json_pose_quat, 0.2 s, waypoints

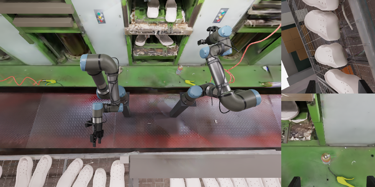R 378 -413 719, 47 2 -88, 2 -100 0, 87. L -471 493 556, -90 4 -44, 40 -32 -86, 61. Camera -500 153 1663, 38 0 -92, 0 -100 0
{"right": {"position": [0.378, -0.413, 0.719], "rotation": [0.005, -0.970, -0.011, -0.244], "gripper": 0.087}, "left": {"position": [-0.471, 0.493, 0.556], "rotation": [0.324, -0.695, -0.485, 0.421], "gripper": 0.061}}

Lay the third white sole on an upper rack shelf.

{"left": {"position": [-0.455, 0.550, 0.549], "rotation": [0.351, -0.726, -0.449, 0.385], "gripper": 0.062}}
